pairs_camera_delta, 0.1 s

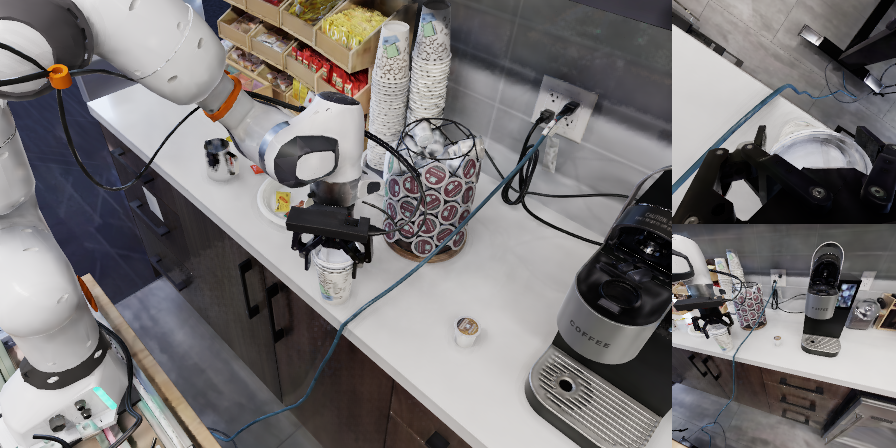R -10 92 995, -4 84 54, -97 -16 17, 88. Camera 863, 0 -72 -69

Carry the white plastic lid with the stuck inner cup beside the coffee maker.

position x=+0 y=+0 z=+0 rotation rx=+0.1 ry=+0.0 rz=+0.0 grip=-10
